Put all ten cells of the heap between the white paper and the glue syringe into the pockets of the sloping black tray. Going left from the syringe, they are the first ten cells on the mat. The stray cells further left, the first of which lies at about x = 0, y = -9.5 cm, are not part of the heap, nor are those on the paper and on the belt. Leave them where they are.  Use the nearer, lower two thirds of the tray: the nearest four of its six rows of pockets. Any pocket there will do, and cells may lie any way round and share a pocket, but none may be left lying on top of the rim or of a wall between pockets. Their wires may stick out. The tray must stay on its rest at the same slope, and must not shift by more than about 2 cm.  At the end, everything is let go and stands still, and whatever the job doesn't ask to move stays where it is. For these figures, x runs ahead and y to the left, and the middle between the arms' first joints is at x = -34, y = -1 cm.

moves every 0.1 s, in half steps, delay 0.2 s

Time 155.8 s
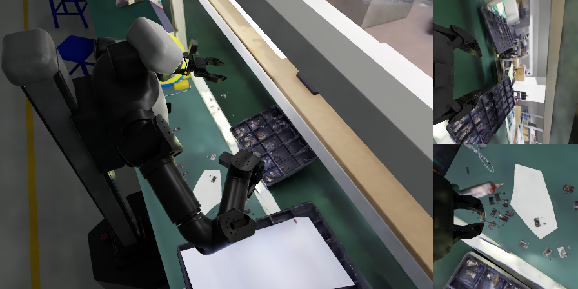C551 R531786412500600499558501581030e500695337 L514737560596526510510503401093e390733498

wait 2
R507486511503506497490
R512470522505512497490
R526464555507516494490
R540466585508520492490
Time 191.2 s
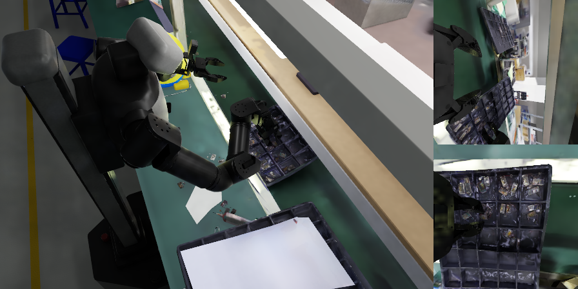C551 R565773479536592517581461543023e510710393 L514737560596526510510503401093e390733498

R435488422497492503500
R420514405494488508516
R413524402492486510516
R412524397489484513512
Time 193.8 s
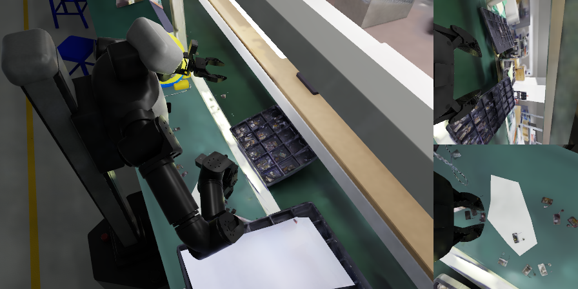C551 R508792413500600500561500579039e496698335 L514737560596526510510503401093e390733498

R498506500500498498482
R498502500498498499482
R498502500500500500486
R500502500500500500492
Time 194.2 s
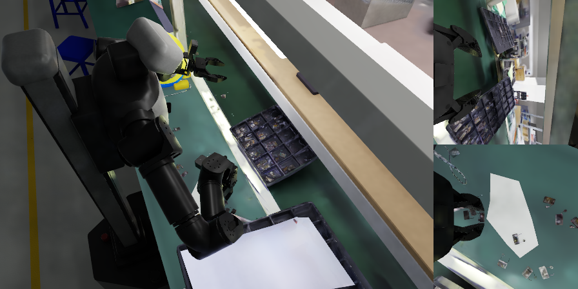C551 R508794413501600499560500580033e496699335 L514737560596526510510503401093e390733498

R500502498500500500492
R500502498500500500492
R500492498
R500482498
R502464500
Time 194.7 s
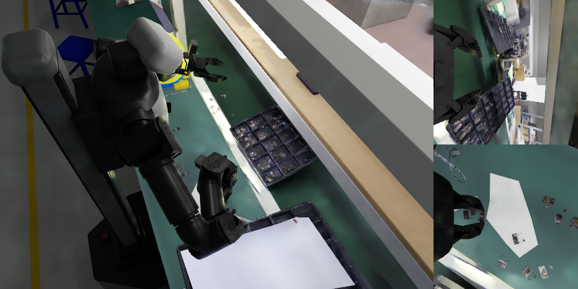C551 R508794413501600500560500580030e496699336 L514737560596526510510503401093e390733498

R504448501
R507464502
R507486502
R506496500
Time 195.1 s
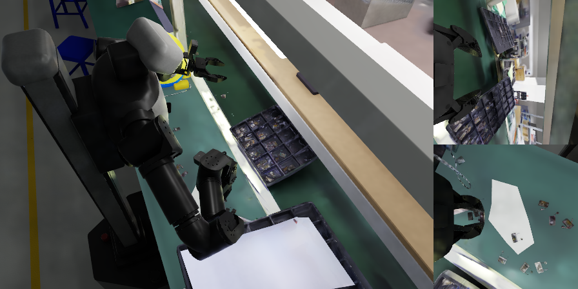C551 R507787413500600499560501580030e497697334 L514737560596526510510503401093e390733498

R506496500
R504498501
R504498499
R504498499
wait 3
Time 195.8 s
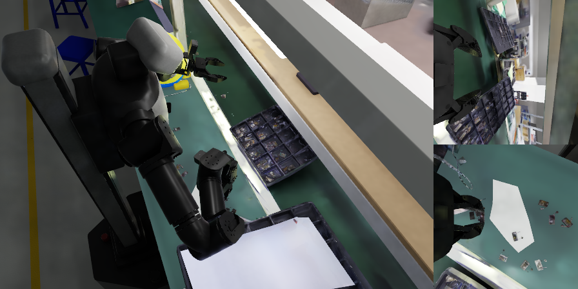C551 R507786413501600499560500580030e497696334 L514737560596526510510503401093e390733498

hold
R512484507501502498490
R525468516503506495490
R561464536506508490490
R588468554510508489490
R608470561511512487490
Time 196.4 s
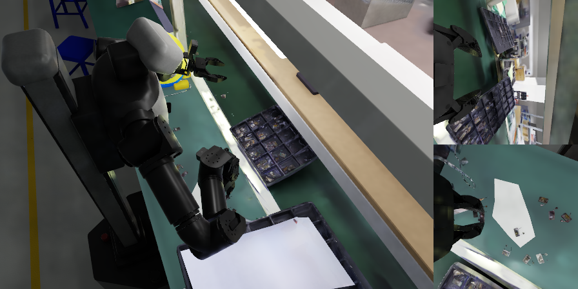C551 R511782415503600500563498578030e498696335 L514737560596526510510503401093e390733498

R616472565510514483490
R614474568510514483490
R612476566513514484490
R614474566513514484490e520524555
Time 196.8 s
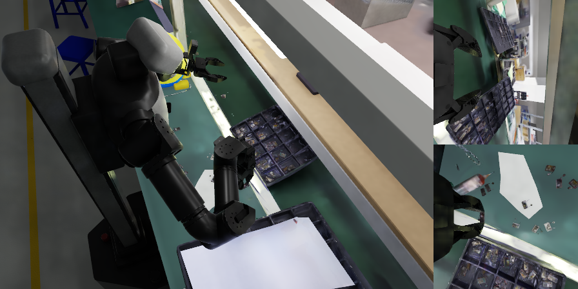C551 R533777427513599507568486572030e504699343 L514737560596526510510503401093e390733498

R611474564510514483490e520526561
R611476564511514485490
R611476564511512485490
R596486554509512487490
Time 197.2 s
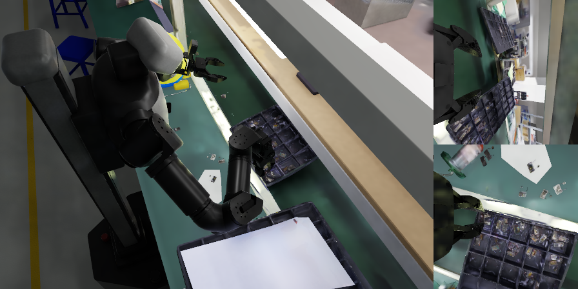C551 R558771442526596513573471562030e509703356 L514737560596526510510503401093e390733498

R575498545508510490490
R549514529504506493490
R530522519503504495490
R515524511
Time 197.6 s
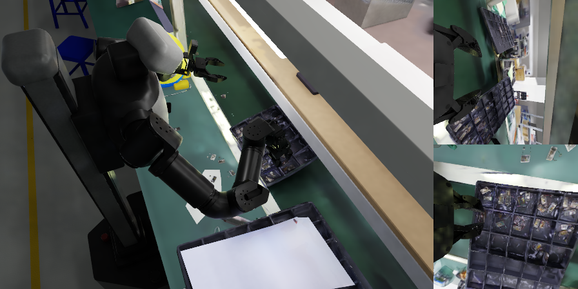C551 R574770450534592516574463556030e512704365 L514737560596526510510503401093e390733498

R506522507
R499514502499500502514
R496510501499500502509
R497506503500498500506
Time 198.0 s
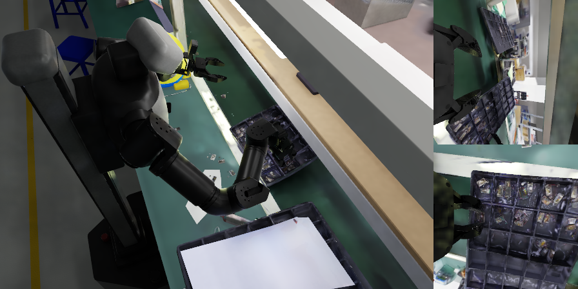C551 R578773452536592516575461554031e512706369 L514737560596526510510503401093e390733498

R497504503
R494504501
R496504501
R498504500
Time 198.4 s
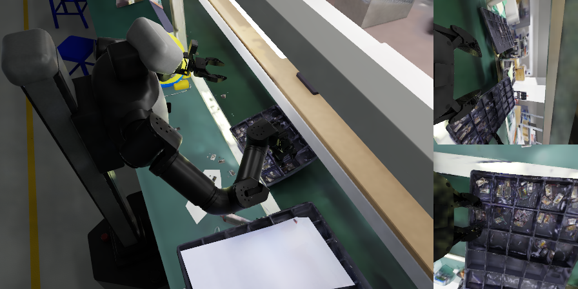C551 R578774452536592517574461554038e512706369 L514737560596526510510503401093e390733498

hold
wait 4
R495490497
R490478494
R476474479498496500500
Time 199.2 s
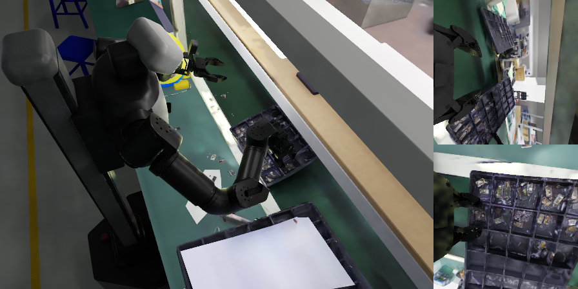C551 R577774452536592517574461555038e512705368 L514737560596526510510503401093e390733498

R465474468498492500500
R449488455496482501489
R439502447492472502489
R436512442490462502491
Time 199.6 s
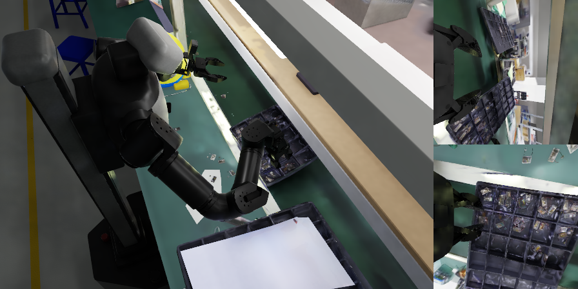C551 R569770447534592518570463561036e510703359 L514737560596526510510503401093e390733498

R436514442488456501500
R435518438486452502500
R433518441486448503500
R437516438484444504500
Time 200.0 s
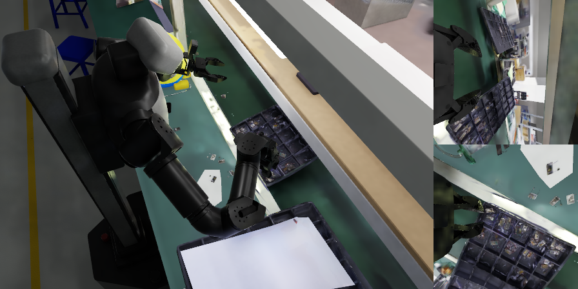C551 R557772437527594520550468580027e507697346 L514737560596526510510503401093e390733498

R439516439483442504500
R441514441482442503500
R443514440484440502500
R443514440484442502500
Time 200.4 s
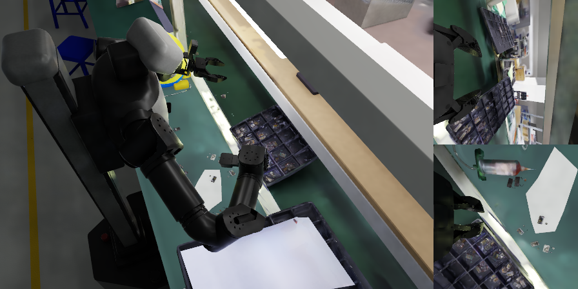C551 R542776425515597518512480597027e505688336 L514737560596526510510503401093e390733498

R445516440484444502500
R445518446484444502500
R452520448486446502500
R463522462488452503500e500514506
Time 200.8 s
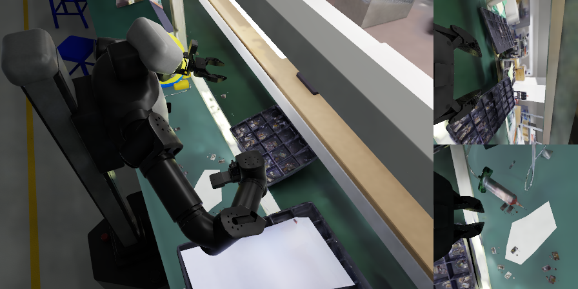C551 R528780413506599511468491594027e504684333 L514737560596526510510503401093e390733498

R474526470488458501500e504522516
R485524489492464500500
R490524494492470502500
R500520498496482501500
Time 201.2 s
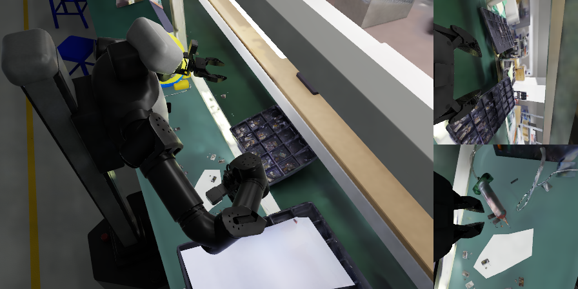C551 R519786405501600502435499576027e505686335 L514737560596526510510503401093e390733498

R502516501498490500500
R504508501
R503502503
hold
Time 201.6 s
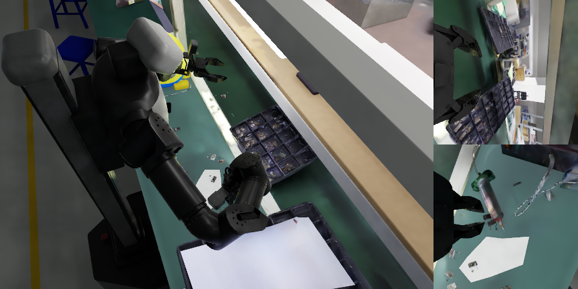C551 R519789404500600500428500569027e506688338 L514737560596526510510503401093e390733498

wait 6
R500510502500502500500
R502520501500504498500
R498522499
R495518497
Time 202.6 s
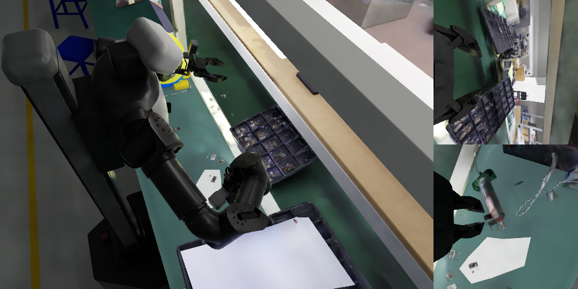C551 R520791405501600500429501570027e507689339 L514737560596526510510503401093e390733498

R498514499
R500510498
R498506499500500502481
R498504500500500502481
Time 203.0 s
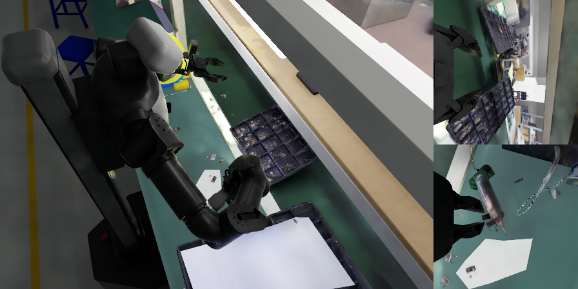C551 R520793404501600500429501570027e506690339 L514737560596526510510503401093e390733498

R498500499500500500486
R498500499500500500493
R498502499500500500493
R500502498500500500493
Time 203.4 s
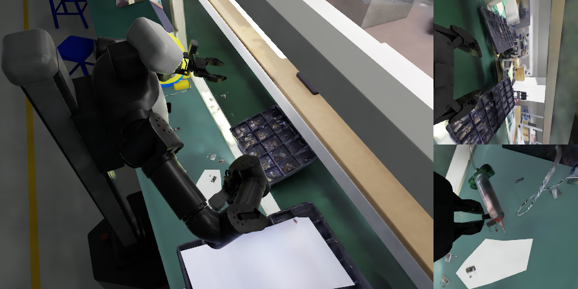C551 R520794405501600501429500570016e506690339 L514737560596526510510503401093e390733498

R500492498
R500482500
R502462500
R504448501
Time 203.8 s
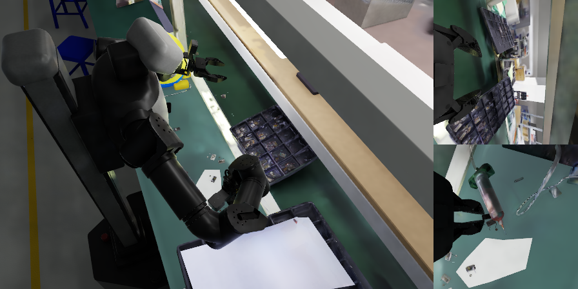C551 R519793405500600501428500570016e506690339 L514737560596526510510503401093e390733498

R508466500
R506488500
R503498497
hold
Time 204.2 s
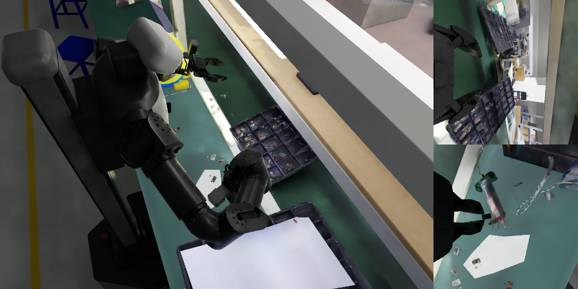C551 R519786405501600501428500570016e507687338 L514737560596526510510503401093e390733498

hold
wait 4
R506484517502510500490
R512470532506520499490
R528468571509528496490
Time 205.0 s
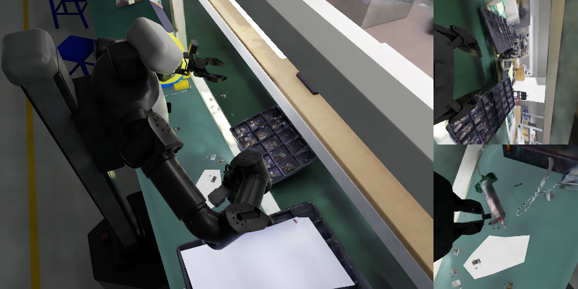C551 R520785405501600501430500571016e507687338 L514737560596526510510503401093e390733498

R540472599511536493490
R544476623515542494490
R546480624515546494490
R545480627515550494490
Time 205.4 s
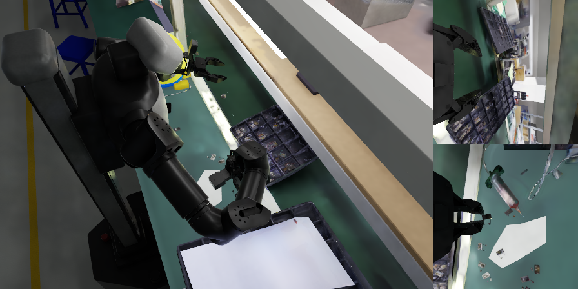C551 R527779421505600507449497586016e509690343 L514737560596526510510503401093e390733498

R541480628517552494490
R540482626519552493490
R540482626519552493490
R538482626517552494490e489562604
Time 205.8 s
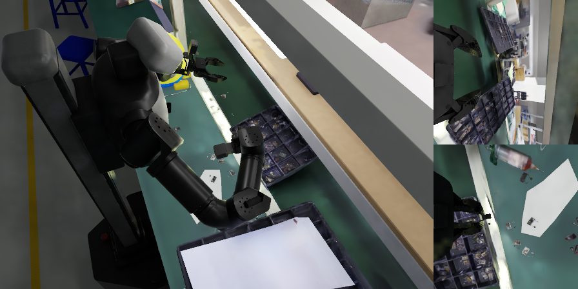C551 R538775447515598514485488598016e512699356 L514737560596526510510503401093e390733498

R538482626517552494490e487554617
R537482627516548496490
R540482626514542497490
R537490612511536495490
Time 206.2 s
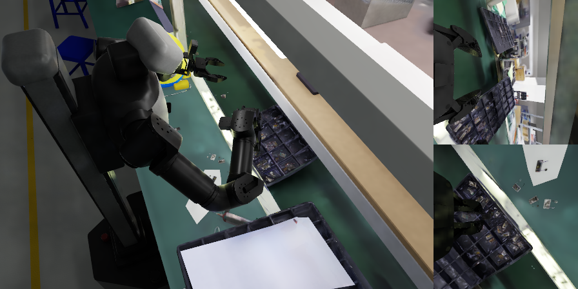C551 R548771472528595518522476594016e510709377 L514737560596526510510503401093e390733498

R532502591509532496490
R520516561505520497490
R514524538504510499490
R508526516e504488522
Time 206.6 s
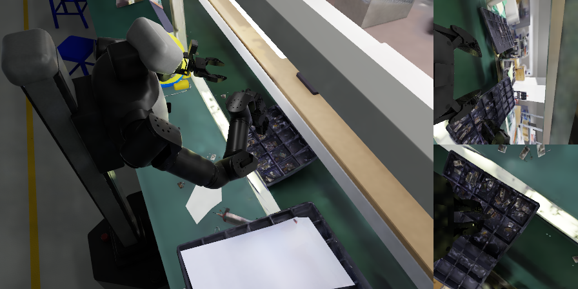C551 R556769493535592517544467583016e508711400 L514737560596526510510503401093e390733498

R504520507e507488511
R505510503498500499514
R500508500498500499509
R495502503500500500506
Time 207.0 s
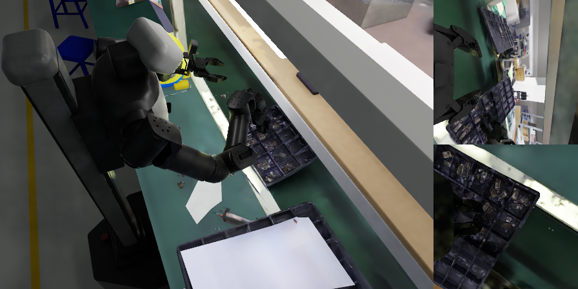C551 R558773497536592517547466581017e507710405 L514737560596526510510503401093e390733498

R497502503
R497500503
R495500503
R497502503
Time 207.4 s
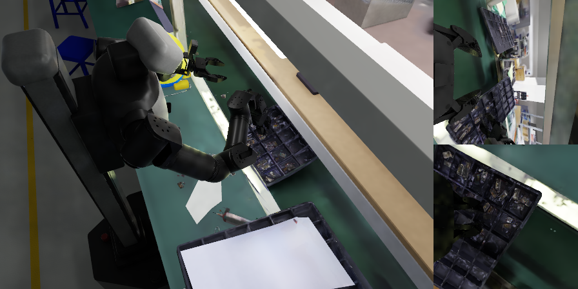C551 R558774497536592517547466581024e507710405 L514737560596526510510503401093e390733498

hold
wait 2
R494488493
R489474488
R480472464498496500500
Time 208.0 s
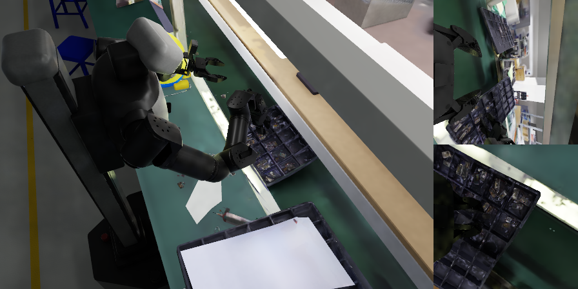C551 R557773497536592517548467581024e507710404 L514737560596526510510503401093e390733498

R473476441498492500500
R465494420496484501500
R459508413493476504500e517494397
R457516406489468507500e518480394
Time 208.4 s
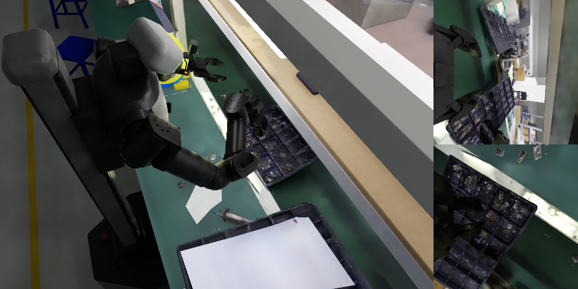C551 R552769488535592517544468584024e509710395 L514737560596526510510503401093e390733498

R460514407487460505500
R462512407487456505500
R459514405485452508500
R463514402484448508500
